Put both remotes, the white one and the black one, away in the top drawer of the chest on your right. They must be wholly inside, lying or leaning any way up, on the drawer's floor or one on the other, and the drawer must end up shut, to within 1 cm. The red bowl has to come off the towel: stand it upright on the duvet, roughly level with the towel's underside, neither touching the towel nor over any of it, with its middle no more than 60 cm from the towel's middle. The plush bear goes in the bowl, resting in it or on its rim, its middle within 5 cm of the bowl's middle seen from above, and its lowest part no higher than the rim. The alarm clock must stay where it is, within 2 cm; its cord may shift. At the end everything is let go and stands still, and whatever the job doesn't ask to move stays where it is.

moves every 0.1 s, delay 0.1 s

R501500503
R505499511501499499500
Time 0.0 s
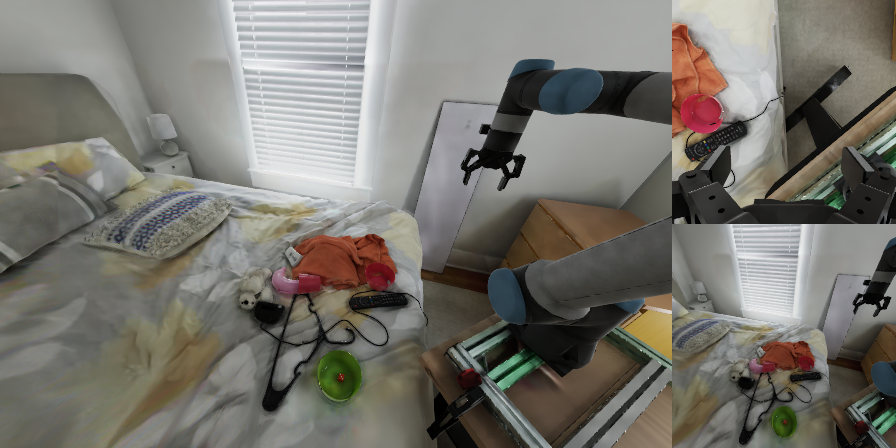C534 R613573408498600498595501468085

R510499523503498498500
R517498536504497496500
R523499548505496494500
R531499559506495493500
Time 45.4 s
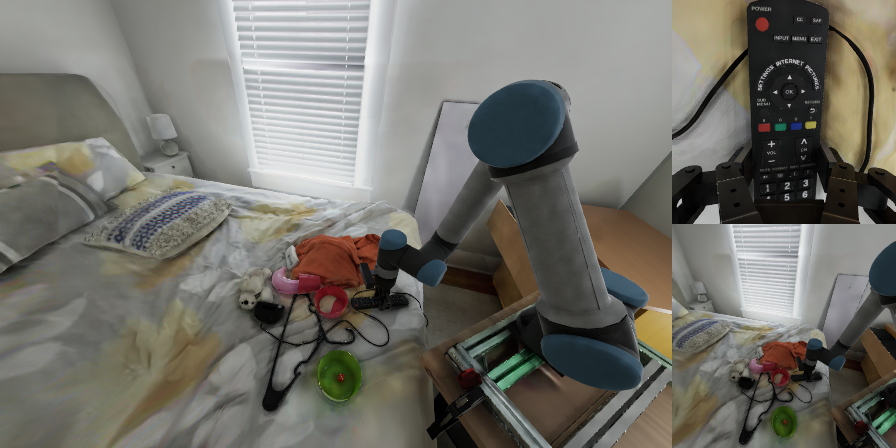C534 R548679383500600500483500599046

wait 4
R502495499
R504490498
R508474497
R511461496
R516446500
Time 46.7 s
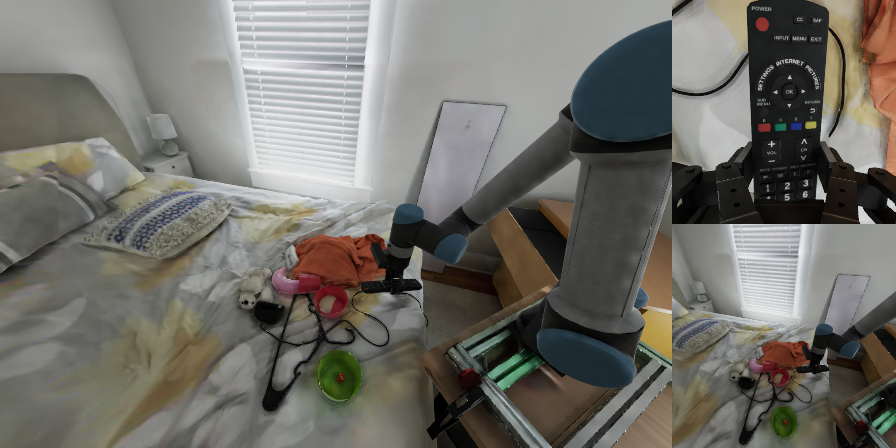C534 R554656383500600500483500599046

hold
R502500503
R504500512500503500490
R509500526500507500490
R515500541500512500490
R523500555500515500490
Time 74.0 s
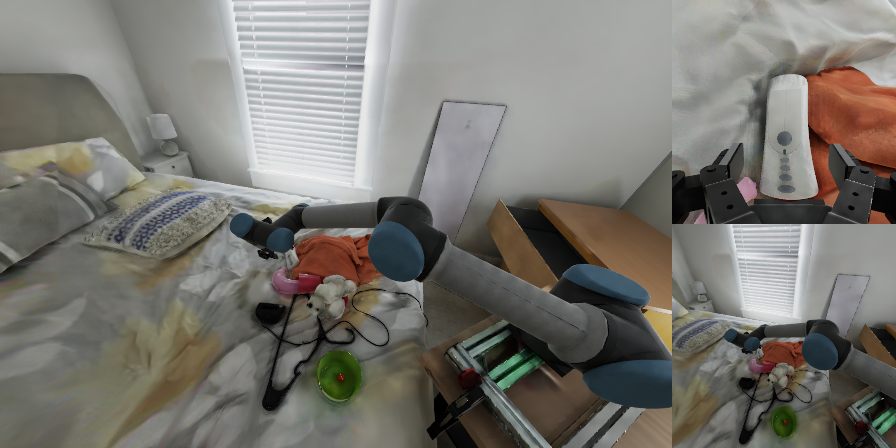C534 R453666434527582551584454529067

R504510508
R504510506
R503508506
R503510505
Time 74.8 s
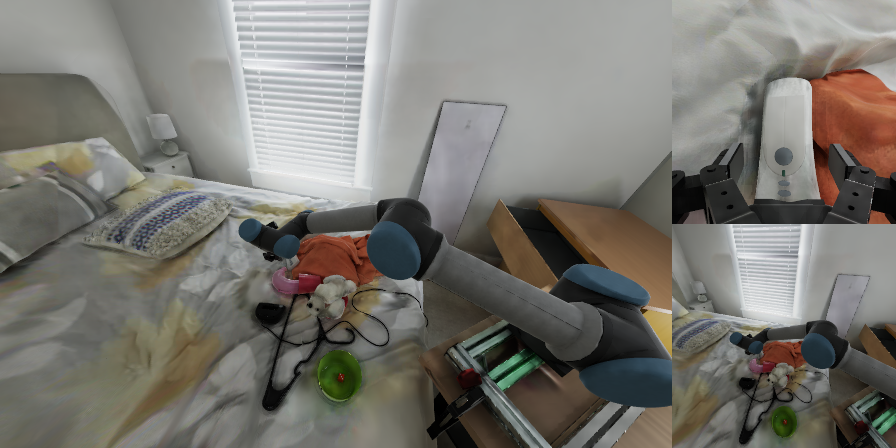C534 R455673438526582551584455530067

R502506503
R502506503
R501505502
R501506502
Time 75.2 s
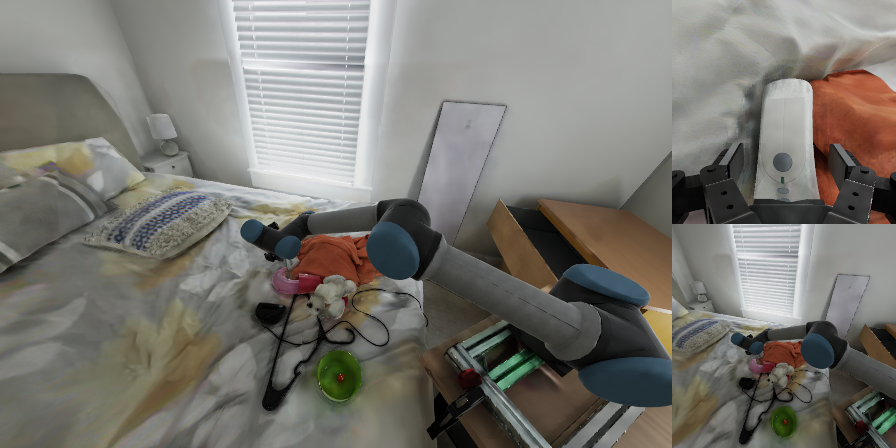C534 R456674439526582551584455530067

R501505502
R501504502
R500501500500500500460
R500501499500500500460
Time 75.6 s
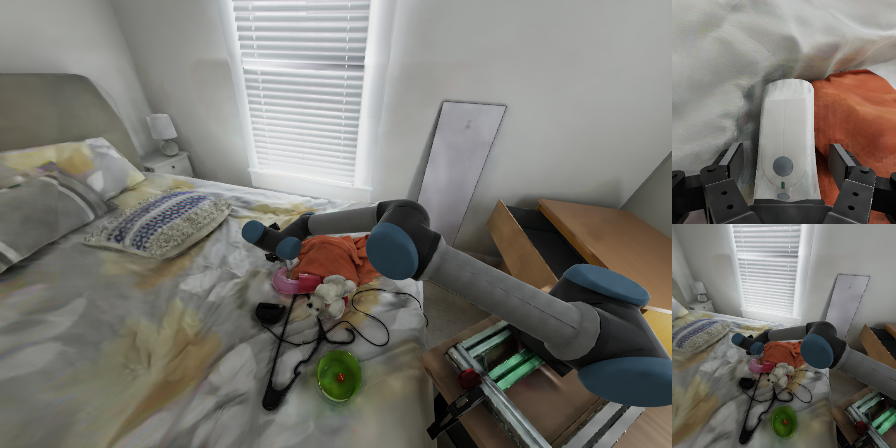C534 R456675440526582551584455530065

R500501499500500500460
R500501499500499500460
R500501499499499500460
R500501499499500500460
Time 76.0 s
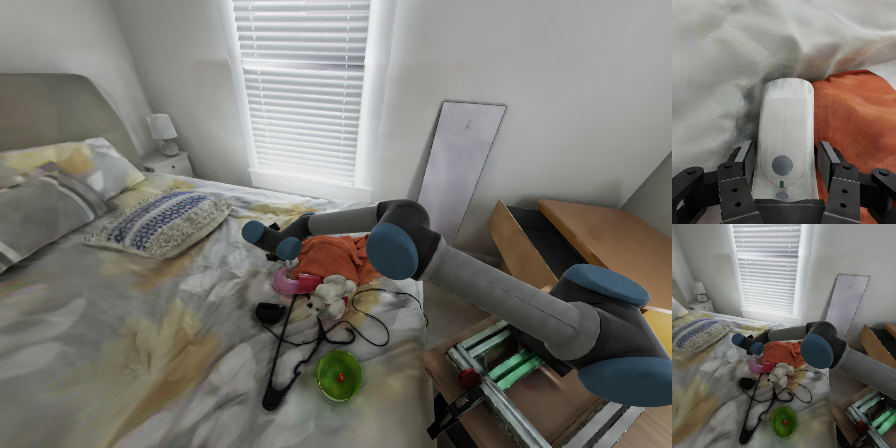C534 R456675440525582552584455530049

R500501499499500500460
hold
hold
hold
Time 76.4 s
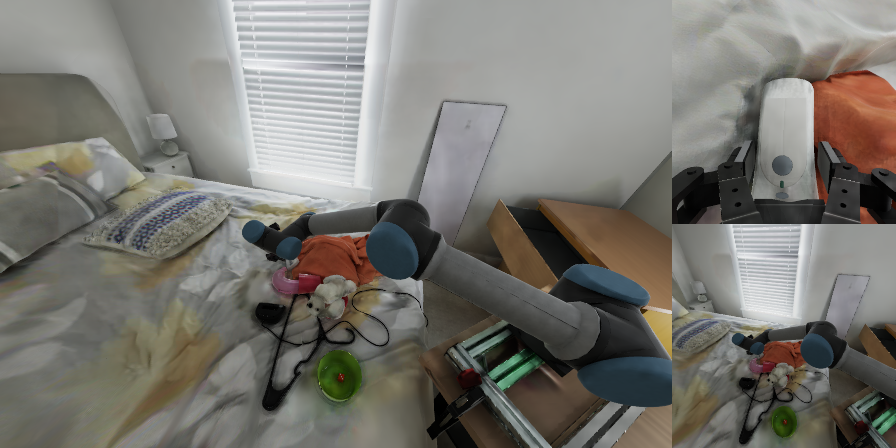C534 R456675440525582551584455530049

hold
R499498498
R499496498
R498491497
R497487497
R497488498
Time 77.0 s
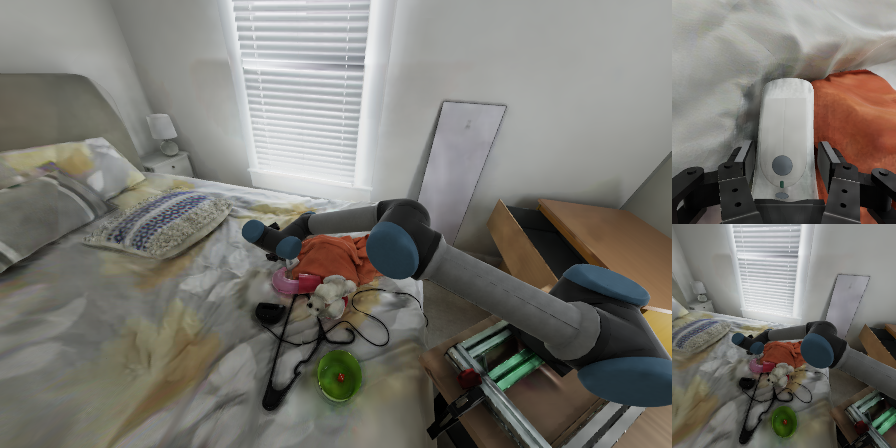C534 R456675440526582551584455530049

R497491499
R497494499
R497494499
R497494499
R497494500
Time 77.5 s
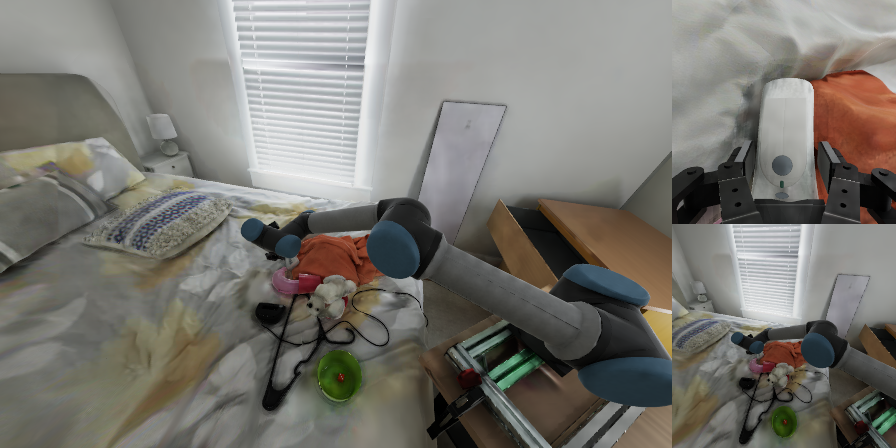C534 R456673439526582551584455531049

R498495500
R499497500
hold
hold
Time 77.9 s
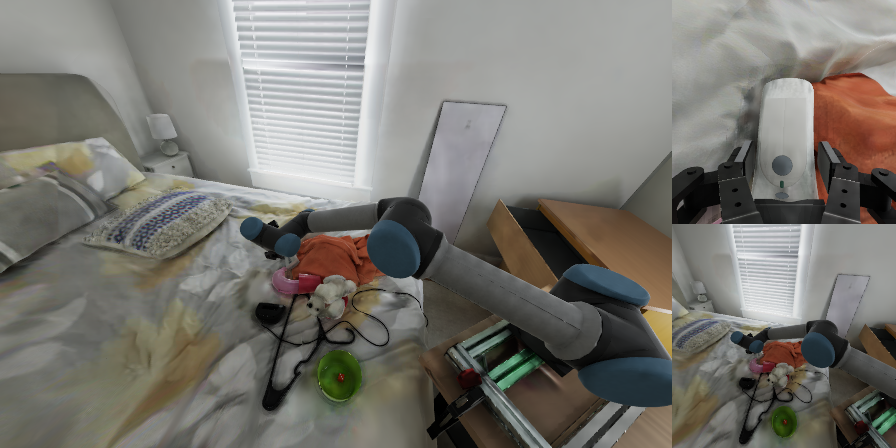C534 R455672439525582551584455530049

hold
R498480496
R496460493
R504444484498493502490
R514444478495485503490
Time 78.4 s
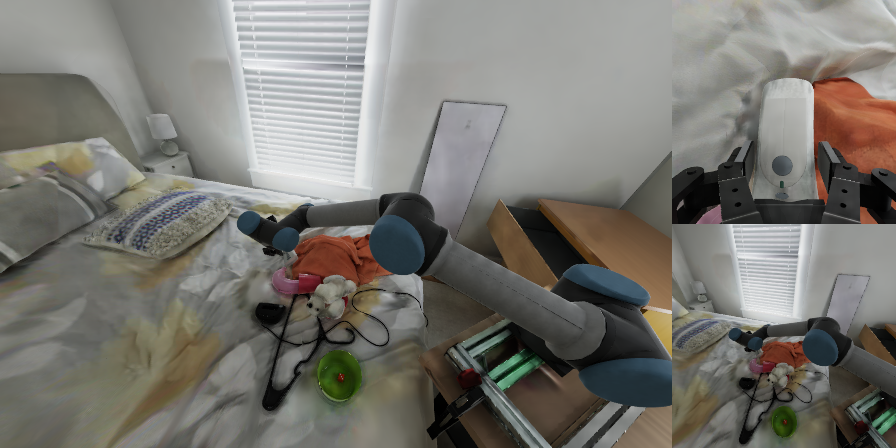C534 R455661437524583551584456532049

R523446471493480504490
R523447471493480505490
R524451471494480505490
R524452472494480505490
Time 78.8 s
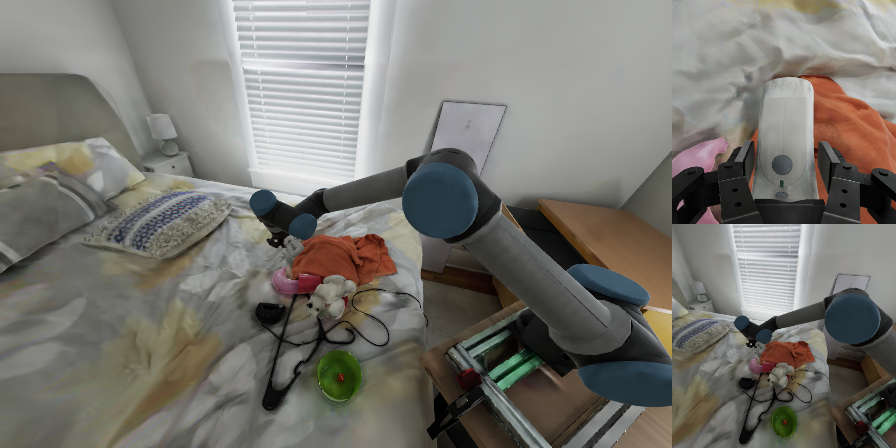C534 R463641426506588547575465556049

R524454473494480504490
R524456474493480505490
R516473484496487503490
R507489495498495501490
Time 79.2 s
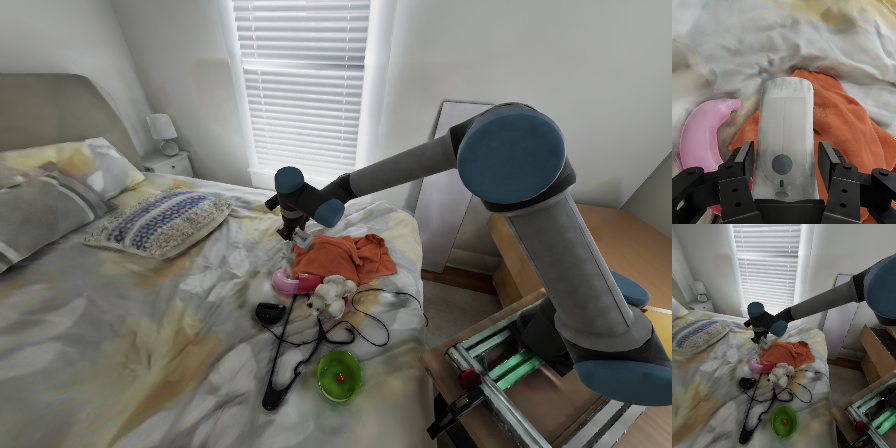C534 R471626416490591540561474575049

R501501502
R501502502
R501503501
R501503501
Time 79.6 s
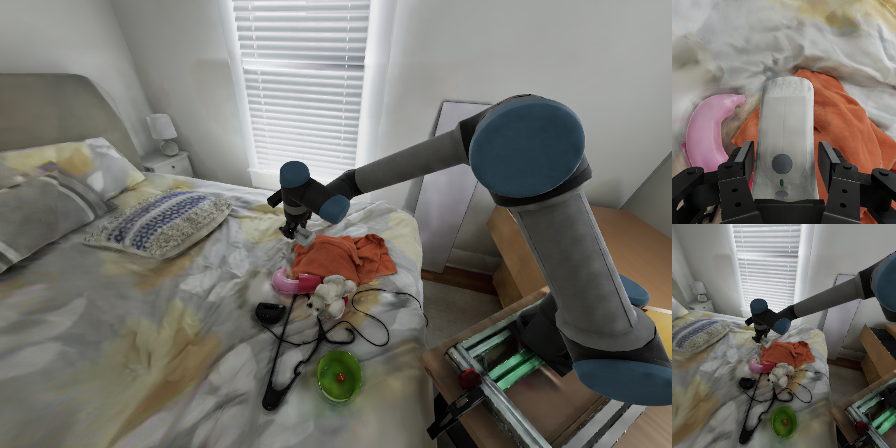C534 R471626417491591540561474575049

R501502501
R501502501
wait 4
R502501504
R508502516500501500490
R518504533499503500490
R529506551498505499490
R541508567497507499490
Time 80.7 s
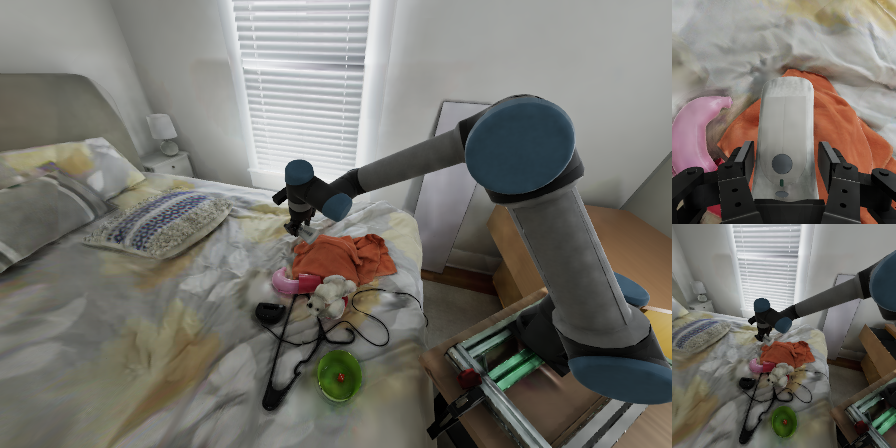C534 R475626424492592539563474573049

R554510581497509499490
R568511592496510499490
R583512599496512499490
R598513603495513500490
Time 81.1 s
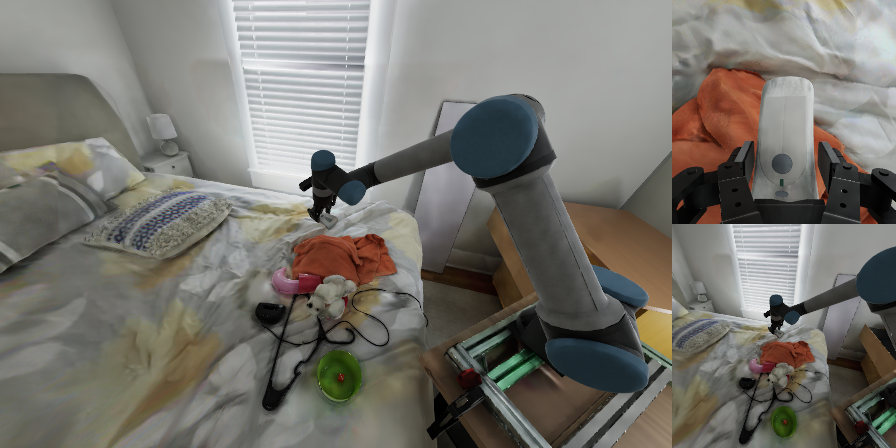C534 R499630459499593536571476566049

R613514603496514500490
R576509565497509500490
R586510562497509500490
R608512567496511502490
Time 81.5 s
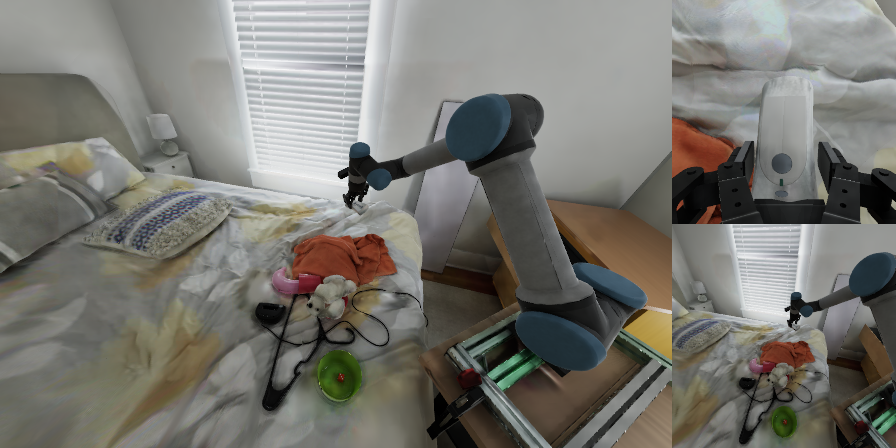C534 R529634487503595532579478557049

R596510558497510501490
R603510551497510502490
R625511550497512502490
R610510543497511502490
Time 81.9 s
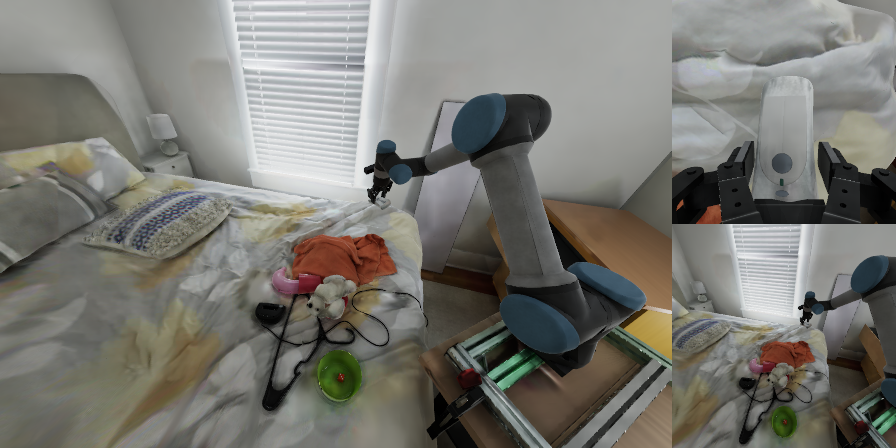C534 R566638509506596527587482547049

R614510533498511502490
R634511528498512503490
R619509524498511503490
R620509512498511503490
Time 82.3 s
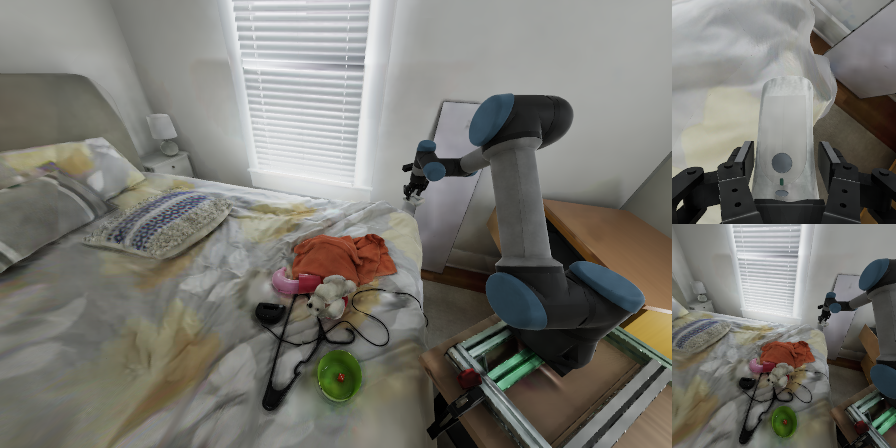C534 R614641523507597523593486533050

R636511503498512503490
R620509501499511503490
R616509491499511503490
R627509480500512503490
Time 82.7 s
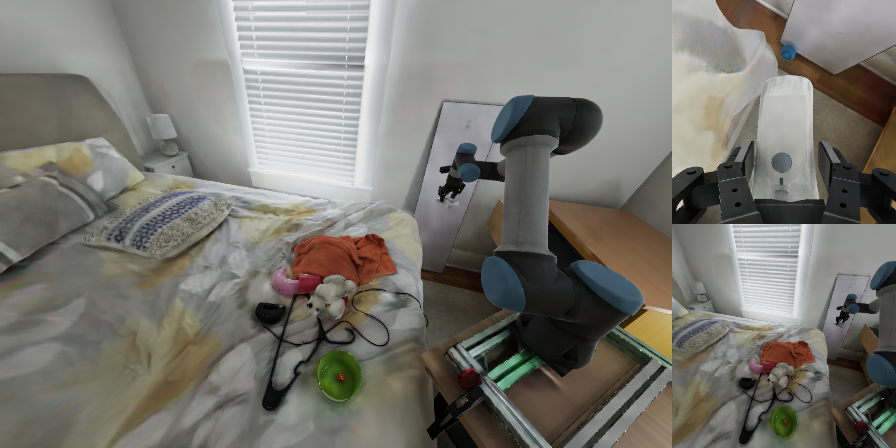C534 R658645525506598520598490519050

R613507482500510503490
R606507473501510503490
R613508463501511503490
R599507467500510502490
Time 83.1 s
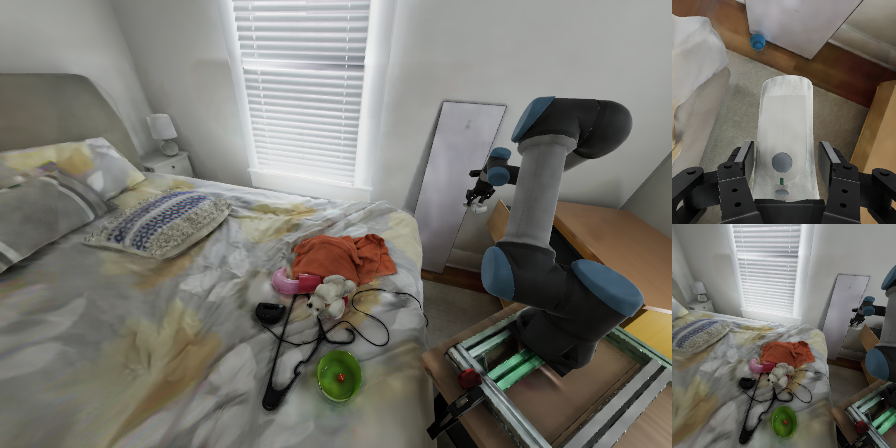C534 R698648518506598520600493507050

R589507462500509503490
R592507453501509503490
R619508434502512503490
R603507435502511502490
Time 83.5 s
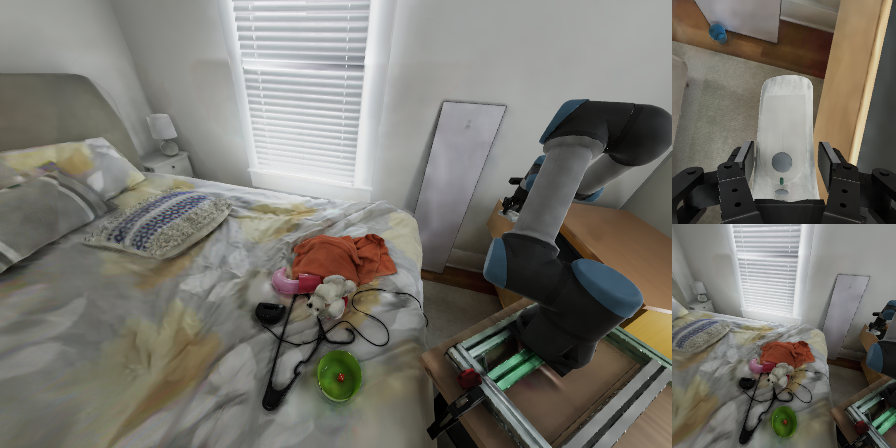C534 R742650499505598520600497492050

R587507438502510502490
R571506444502509502490
R554505453502507502490
R538504465501505501490
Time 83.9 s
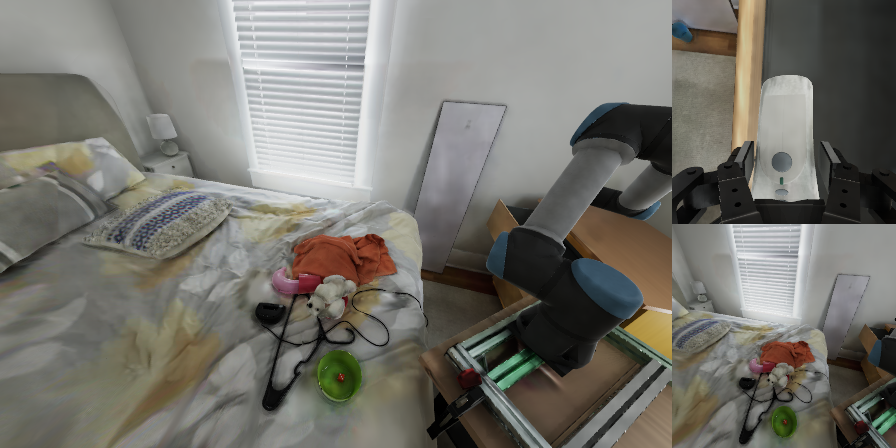C534 R770652478505598521598499480050

R522503478
R509502491
R502501498
hold
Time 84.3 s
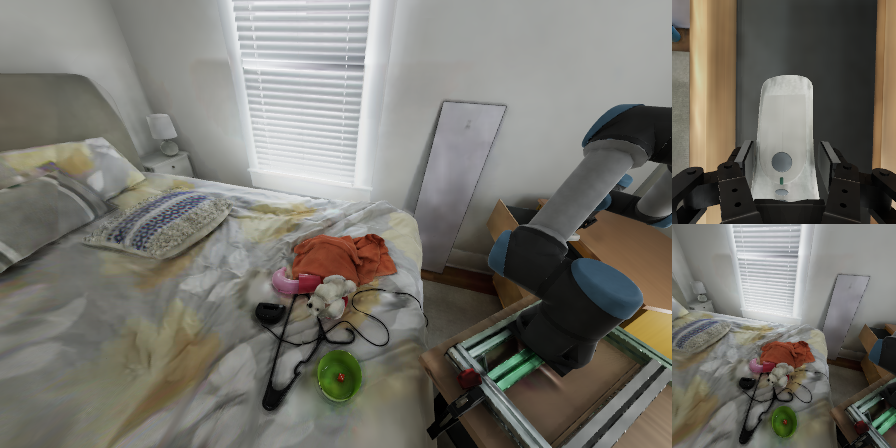C534 R776653473505598521598500478050

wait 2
R501514502
R504550504
R506593505
R502621502
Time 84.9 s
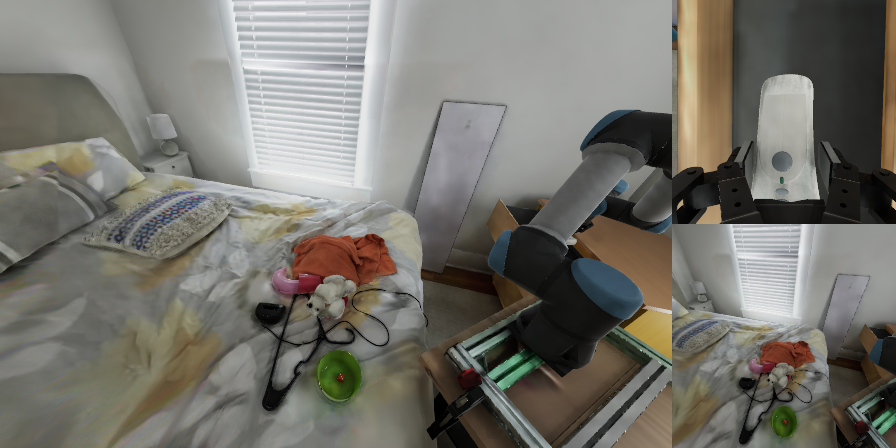C534 R777669474505598521598500478050

R496619498
R493586496
R496540499
R500509501
